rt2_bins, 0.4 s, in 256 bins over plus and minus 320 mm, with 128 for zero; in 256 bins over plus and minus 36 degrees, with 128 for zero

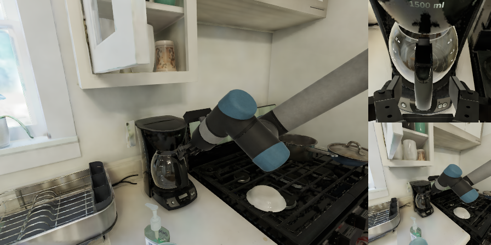R 538 397 232, 74 5 -67, 6 -100 0, 51. Camera 43 691 485, 84 -48 -24, -50 -86 -4

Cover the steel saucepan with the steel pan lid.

0 148 95 130 123 144 100 103
